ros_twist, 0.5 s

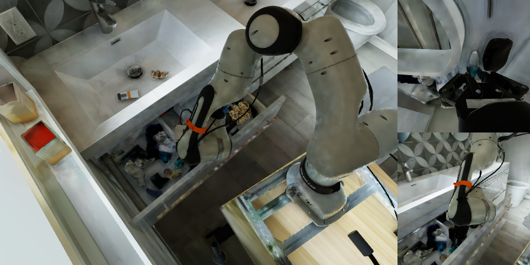R 334 327 -239, 5 39 -92, -97 -19 -14, 27. Camera -33 451 789, 39 -22 -89, -49 -87 0

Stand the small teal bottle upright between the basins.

twist: {linear: {x: -0.005, y: -0.009, z: 0.173}, angular: {x: 0.01, y: 0.00, z: -0.01}}
gripper: {position: 0.001}
